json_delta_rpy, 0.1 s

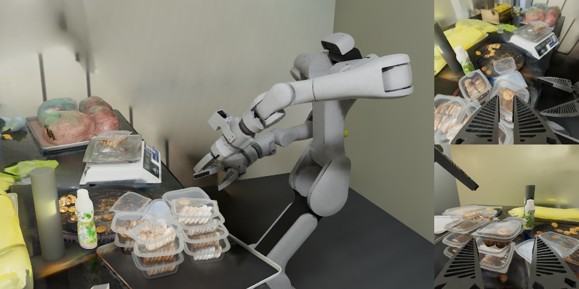R 204 -11 165, 86 47 -19, 48 -88 0, 116. L 260 124 281, 43 -56 -71, -79 -61 0, 28. Base. Camera 579 1455 859, -25 -90 -34, -96 27 0

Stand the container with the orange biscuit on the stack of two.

{"done": true}
